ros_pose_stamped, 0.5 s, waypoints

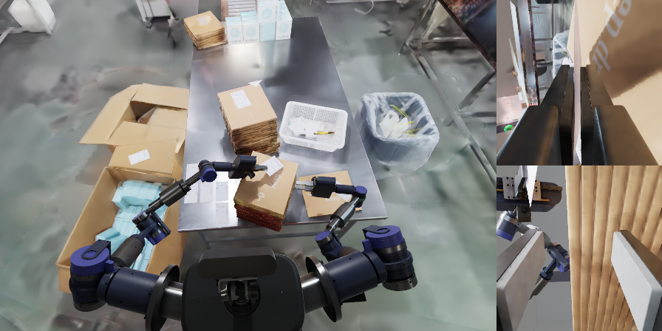R 476 -290 225, 18 98 -1, -6 0 -100, 37. L 548 -122 294, 15 -89 -42, -7 42 -91, 2. Camera -120 -28 1433, 52 -1 -86, -6 -100 -2
right_pose: {position: {x: 0.4756, y: -0.2899, z: 0.2247}, orientation: {x: -0.705, y: 0.083, z: -0.043, w: 0.703}}
right_gripper: {position: 0.0375}
left_pose: {position: {x: 0.5483, y: -0.1225, z: 0.2936}, orientation: {x: -0.070, y: 0.840, z: -0.536, w: 0.045}}
left_gripper: {position: 0.0024}

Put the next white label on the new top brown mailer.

right_pose: {position: {x: 0.4756, y: -0.2899, z: 0.2248}, orientation: {x: -0.705, y: 0.083, z: -0.043, w: 0.703}}
right_gripper: {position: 0.0373}
left_pose: {position: {x: 0.5492, y: -0.1258, z: 0.2969}, orientation: {x: -0.067, y: 0.855, z: -0.512, w: 0.043}}
left_gripper: {position: 0.0144}
